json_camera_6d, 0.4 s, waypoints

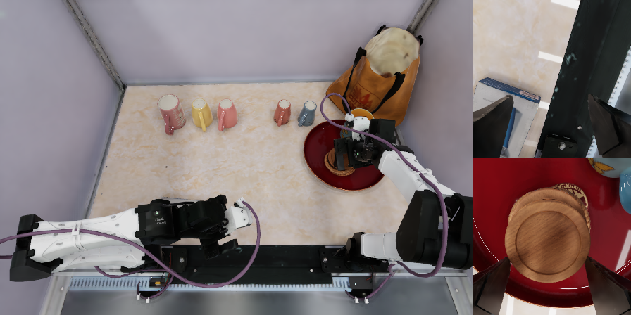R 381 10 877, -6 -8 99, 99 -16 5, 86. L -39 211 723, 61 24 76, 26 84 -47, 86. Camera 855, -4 -49 -87
{"right": {"position": [0.381, 0.010, 0.877], "rotation": [-0.151, -0.985, -0.087, 0.987, -0.156, 0.050], "gripper": 0.086}, "left": {"position": [-0.039, 0.211, 0.723], "rotation": [0.751, -0.486, -0.448, 0.263, 0.841, -0.472], "gripper": 0.086}}

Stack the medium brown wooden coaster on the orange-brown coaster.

{"right": {"position": [0.379, 0.005, 0.882], "rotation": [-0.155, -0.977, -0.145, 0.985, -0.164, 0.052], "gripper": 0.045}, "left": {"position": [-0.039, 0.211, 0.723], "rotation": [0.751, -0.486, -0.447, 0.263, 0.841, -0.472], "gripper": 0.087}}
